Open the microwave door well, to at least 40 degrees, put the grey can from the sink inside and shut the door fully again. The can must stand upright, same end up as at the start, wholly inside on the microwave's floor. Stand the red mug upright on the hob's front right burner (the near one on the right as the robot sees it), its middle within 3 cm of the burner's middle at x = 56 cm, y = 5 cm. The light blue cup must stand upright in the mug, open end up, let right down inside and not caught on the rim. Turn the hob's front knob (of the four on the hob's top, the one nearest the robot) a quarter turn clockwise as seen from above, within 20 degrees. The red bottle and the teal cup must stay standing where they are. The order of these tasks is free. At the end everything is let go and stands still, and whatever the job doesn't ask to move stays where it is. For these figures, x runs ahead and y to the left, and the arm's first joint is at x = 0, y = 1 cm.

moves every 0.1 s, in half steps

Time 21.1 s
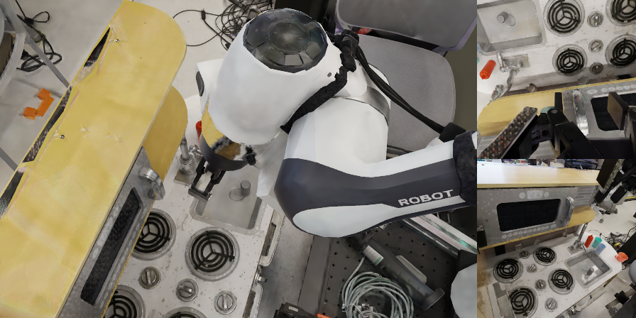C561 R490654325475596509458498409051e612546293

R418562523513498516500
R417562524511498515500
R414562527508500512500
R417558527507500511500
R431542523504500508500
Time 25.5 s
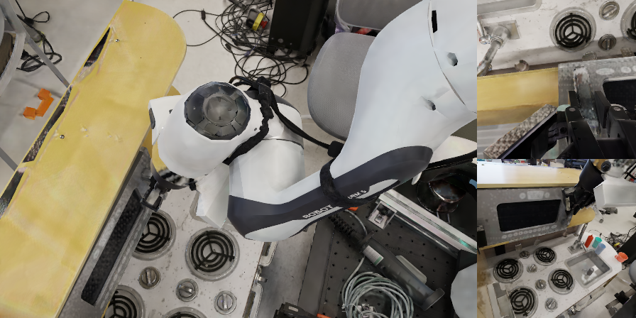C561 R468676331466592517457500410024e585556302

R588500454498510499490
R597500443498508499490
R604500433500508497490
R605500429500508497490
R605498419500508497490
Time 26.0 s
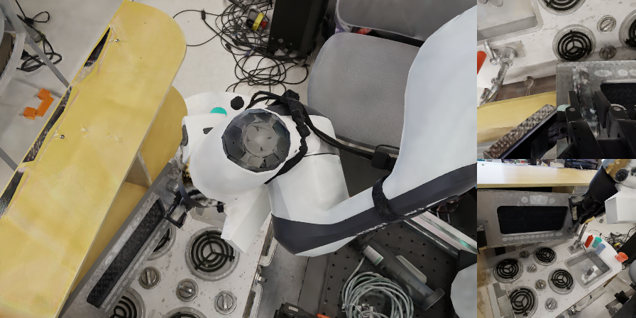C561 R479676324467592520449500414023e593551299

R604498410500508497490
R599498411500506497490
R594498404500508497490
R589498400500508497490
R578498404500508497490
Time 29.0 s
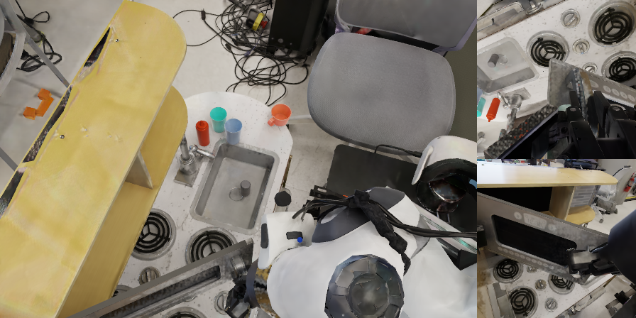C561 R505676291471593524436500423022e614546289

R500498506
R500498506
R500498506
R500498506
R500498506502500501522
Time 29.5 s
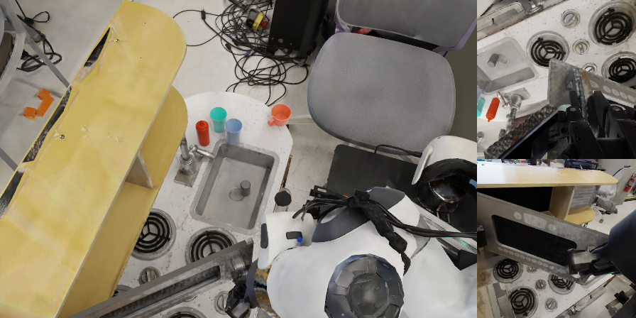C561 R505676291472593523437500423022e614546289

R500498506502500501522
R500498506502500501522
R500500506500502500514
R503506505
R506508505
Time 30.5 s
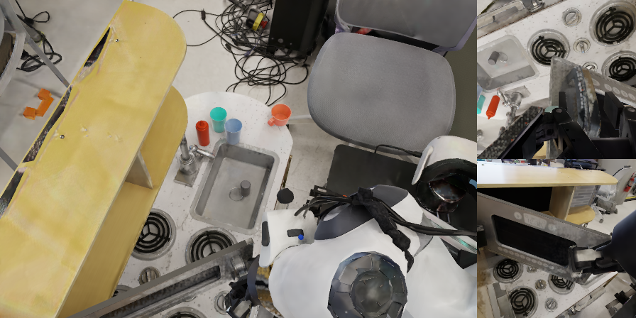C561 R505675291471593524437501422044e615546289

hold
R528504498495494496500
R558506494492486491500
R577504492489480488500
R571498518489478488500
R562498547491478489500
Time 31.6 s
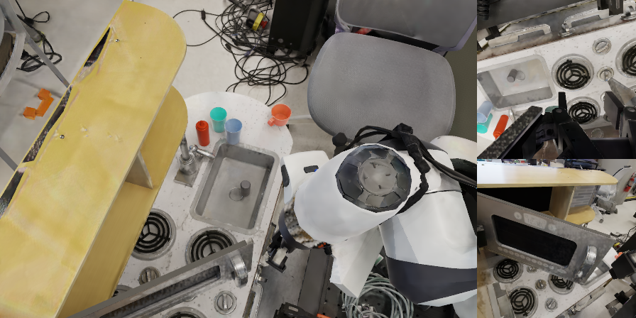C561 R521679310484598512449502414044e623546294

R503516555494484495506
R499524560494484495506
R495532571494484492505
R486526557495486496500
R474532562497486497500
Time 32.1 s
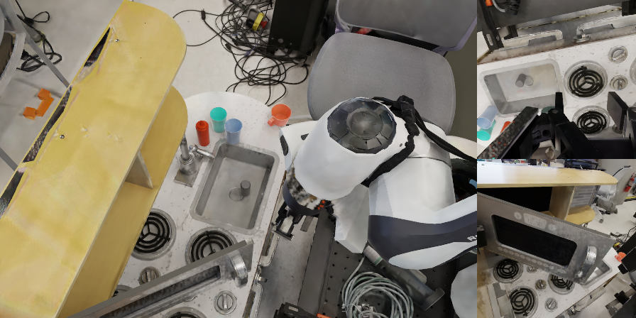C561 R524683321488599507454501411050e619546297

R466538565498486499500
R461546577498486499500
R463538566500488500500
R460544569502488501500
R458548572503488500500
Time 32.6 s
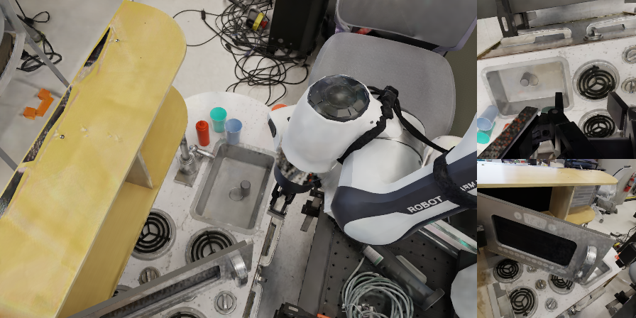C561 R522690332490599504459500409050e608547299

R456552580503486500500
R458544572503488500500
R458548577504488501500
R458550585504486501500
R457554592503486500500
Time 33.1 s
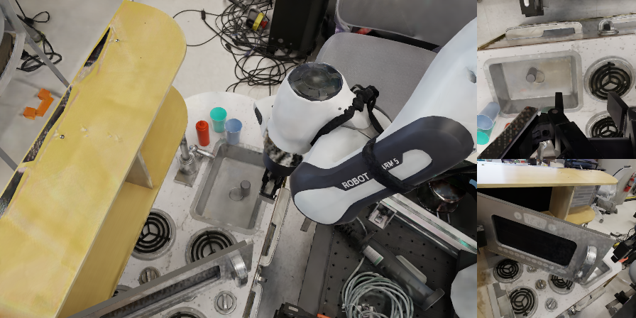C561 R519698343492600502463499407050e594552301

R461546577504488498500
R461550577504488498500
R461554577503488500500
R459558583501486498500
R463548568501488498500
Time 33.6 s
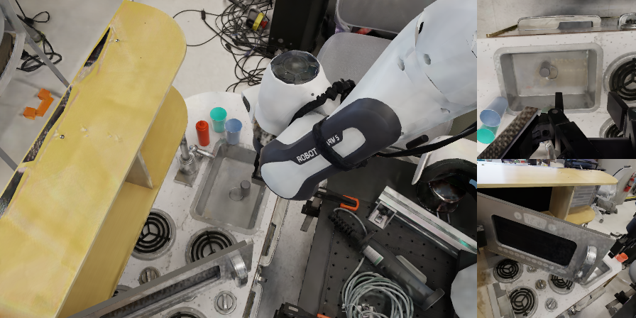C561 R515706356494600502468500405050e582558306

R463556568501488498500
R463564563498488499500
R461572564498486499500
R463584563498486499500
R465592560500486497500
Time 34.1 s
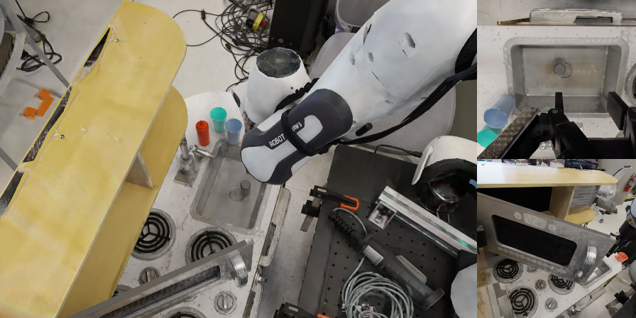C561 R513717366496600502474501403050e573567314

R466594553500488497500
R465600544498488499500
R465602536498486499500
R466602531500488500500
R470578527502490501500
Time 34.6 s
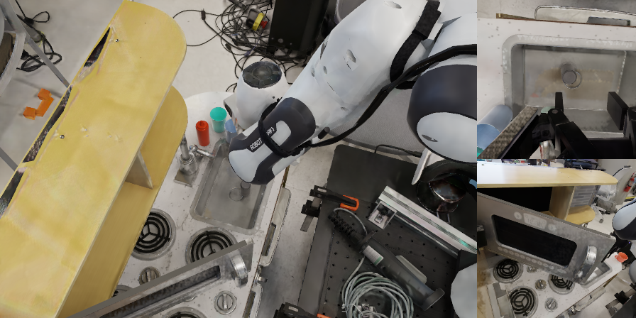C561 R511733371501600500479500402050e564579321

R471570522502490504500
R472560521502490504500
R475554518502492504500
R476548519502492504500
R477544518503492505500
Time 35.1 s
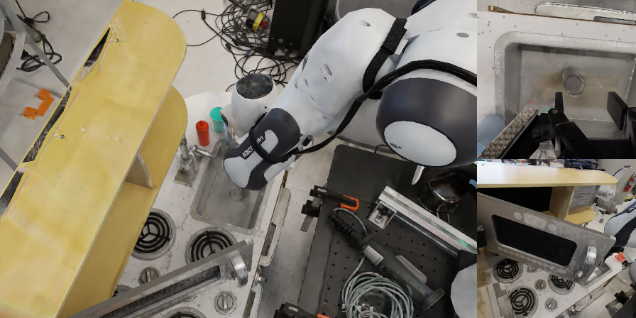C561 R510743372502600498482499402050e560588324

R479538516503492505500
R480532514503494505500
R480528514503494505500
R480526514503494505500
R481526516503494505500
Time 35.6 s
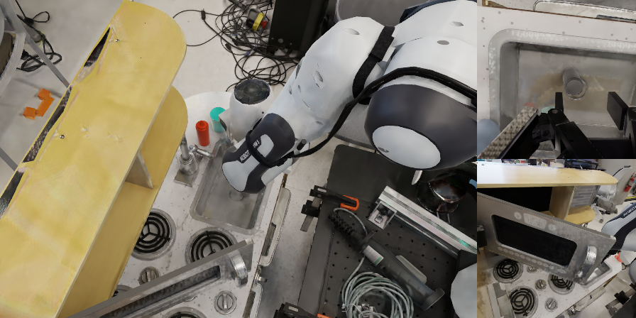C561 R509748372502600498483498401050e558592326

R483524514505494504500
R483518514503494505500
R483512514505494507500
R484508513505494507500
R484506513505494507500
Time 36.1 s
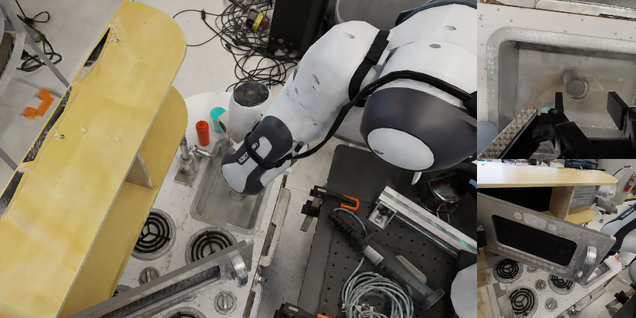C561 R508749373502600498484499401050e558593326

R487506512503496505500
R489506509503496503500
R494506508
R495504503
R496502502
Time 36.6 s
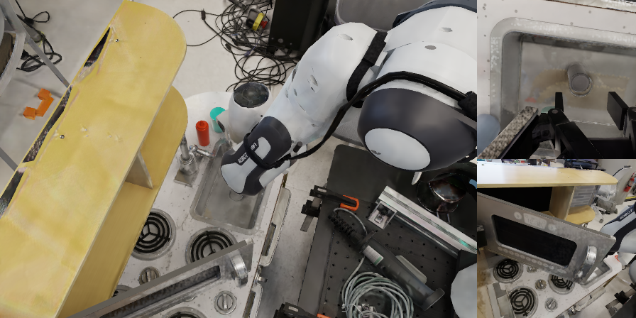C561 R507750374501600500486500401050e557595327

hold
hold
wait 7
R500526500
R496550502
R495566503
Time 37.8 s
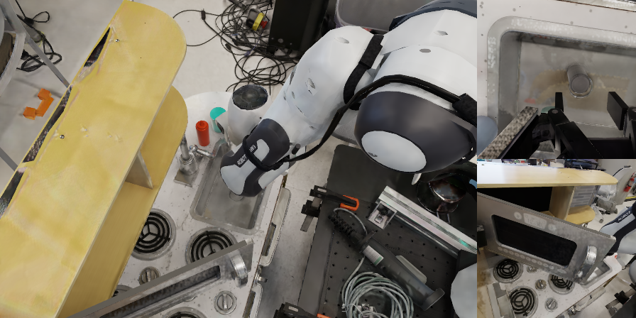C561 R507753374501600500486500401050e557597327

R490558505
R492554506
R493546505
R495540503
R495536503
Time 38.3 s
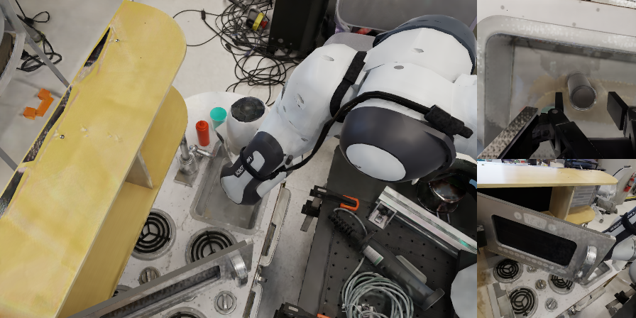C561 R507761373502600500487500401050e554604328

R496532505
R496528505
R496526505
R496524505
R496524505
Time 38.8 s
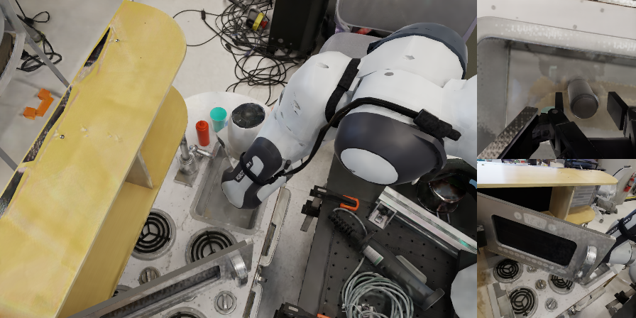C561 R507766373502600500487500401050e553607329

R496518505
R496514505
R495508506
R493506505
R493504505
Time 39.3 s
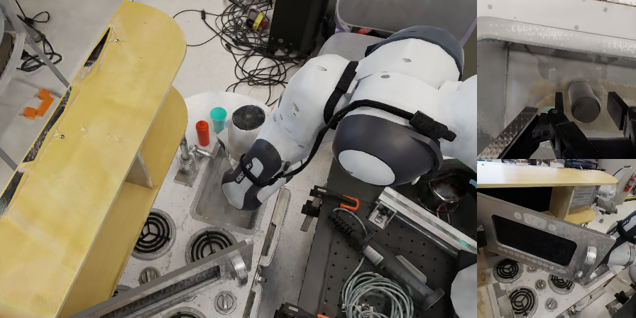C561 R507767373502600500487500401050e553609329

R495504503
R497504503
R500504503
hold
hold
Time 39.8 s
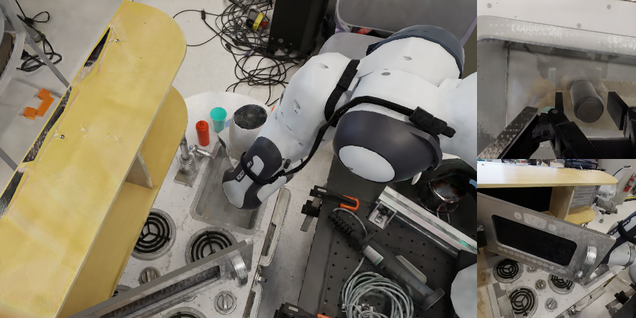C561 R507768374501600500485500401051e554609331

hold
hold
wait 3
R500498500500500500460
R500498500500500500460
R500498500500500500460
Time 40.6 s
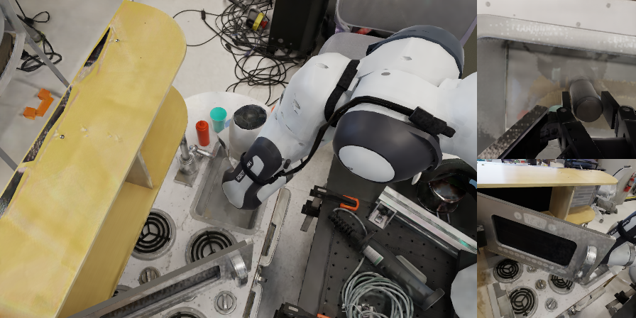C561 R507768373500600500486500401033e554609331

R500498500500500500463
R500498500500500500473
R500498500500500500473
R500498500500500500473
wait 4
R510472495
R517444489
R511396493
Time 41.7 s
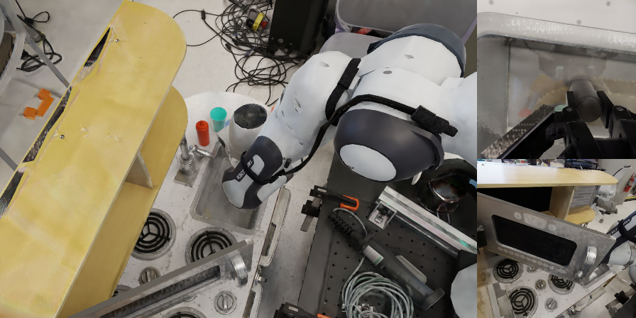C561 R506766374500600501486500401028e554607330

R504356498
R505328497
R516316490497496495490
R527362481495496493490
R532372472495494493490
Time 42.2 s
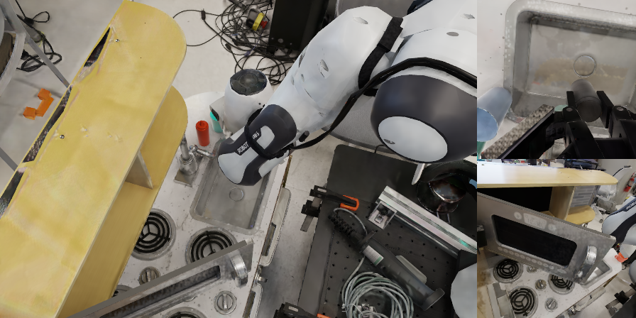C561 R503740377497600502487501401028e561588326

R531378469495492493490
R522368461496490492490
R512352452496490492490
R504362446495492493490
R501378440497494495490
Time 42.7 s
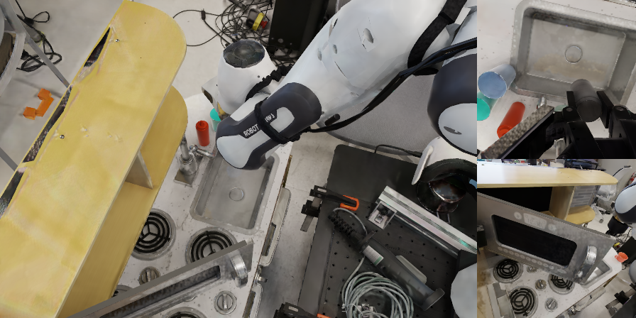C561 R500718373498600502493502400028e568574319

R504396443497496495490
R505410444497496495490
R498398438495494493490
R488380430495494493490
R479362422497492495490
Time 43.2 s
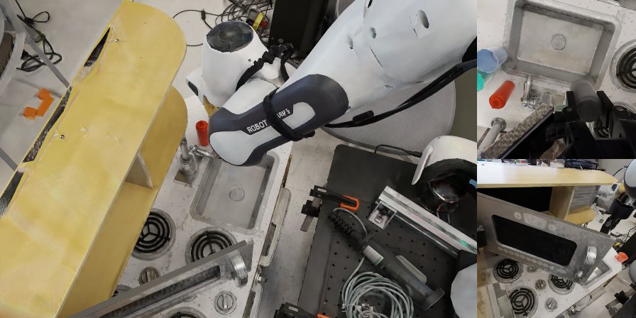C561 R495700364498600502497501400028e575564312

R472352419497492495490
R470350417497492495490
R469352422497492495490
R468356423497492495490
R467358425497490495490
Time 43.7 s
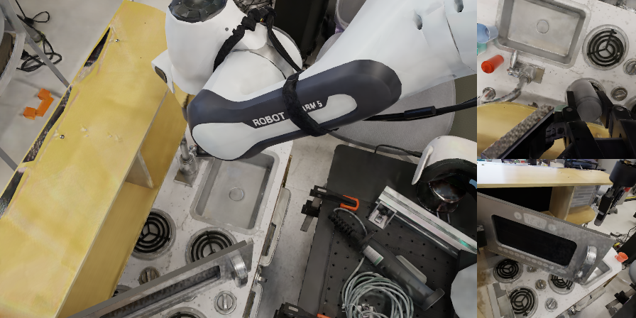C561 R487674351498600502502502400028e585556304

R464362425497490495490
R459364424497490495490
R445374432497492495490
R432386440497492495490
R420414459497494495490
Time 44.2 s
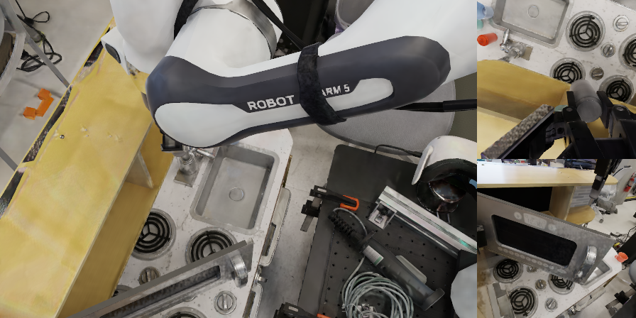C561 R477649339497600501508501400028e588554300

R413438473497496495490
R405460483498496493490
R427484488496498492490
R425492487496498492490
R428494486495498493490
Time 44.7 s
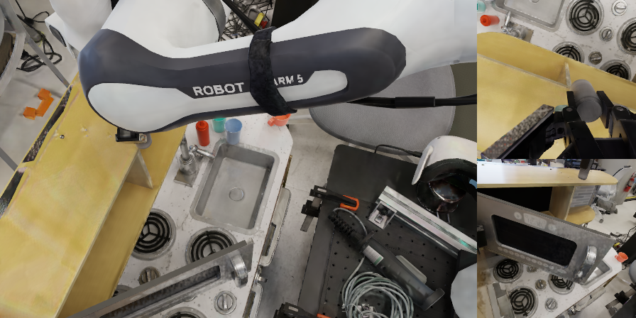C561 R464642338498600502508502400028e580558301

R429492485495498493490
R433490483495496493490
R447504482494496495490
R460514482494498495490
R471522481494498495490
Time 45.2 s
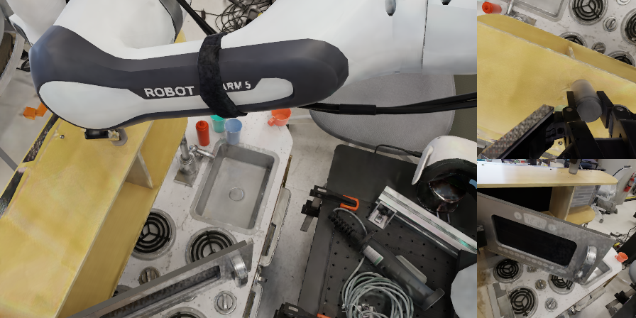C561 R454642339498600503509503400028e572565303

R480522480494498495490
R484520479493498496490
R484518479493498496490
R484516479494498498490
R484514479494498498490
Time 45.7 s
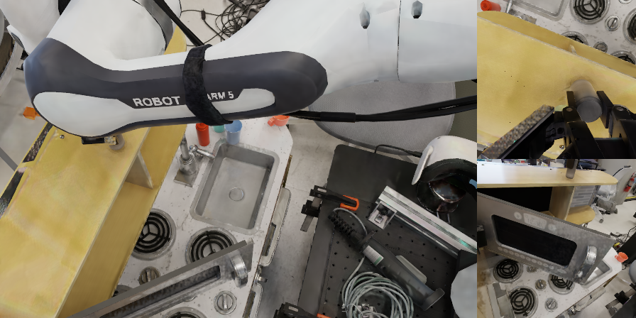C561 R453645339500600503509503400028e569567303

R487510478493498499490
R488506477493498499490
R490504478493498499490
R490504478493498499490
R490504478493498499490
R490504478493498499490
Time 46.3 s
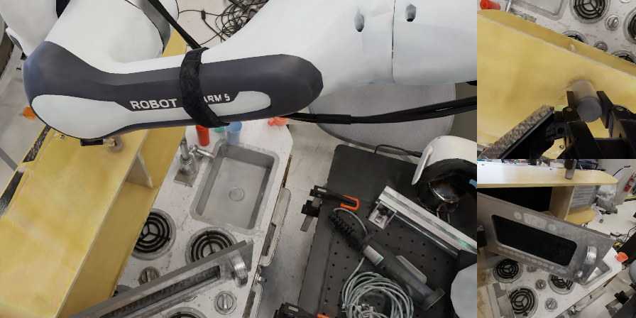C561 R452646339499600503509503400028e568568303

R491504479493498499490
R496504483494498498490
R501504490
R502504494
R504504495
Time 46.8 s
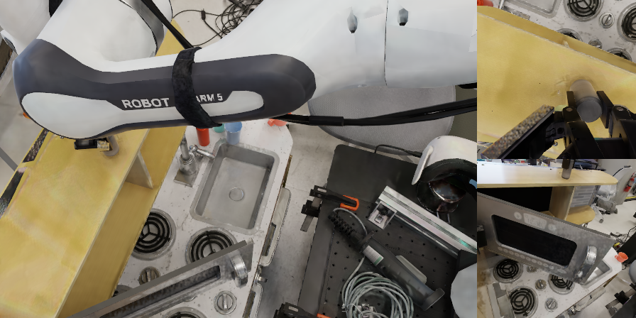C561 R451646337500600500509500400028e567569303

R503504497
R504504498
R504504498
R503504500
R503502500
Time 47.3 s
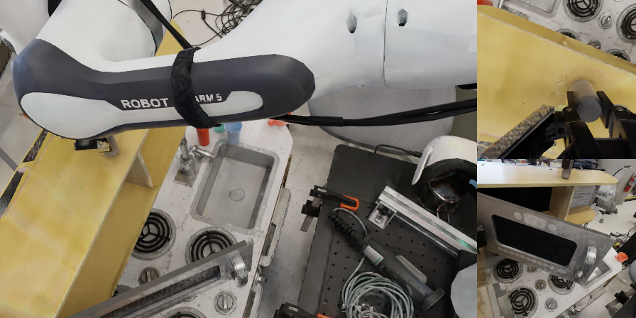C561 R451646337500600500510500400028e567569303

R503502500
R503502500
R503502500
R503502500
R503502500500500500522
R503502500500500500522
R503502500500500500522
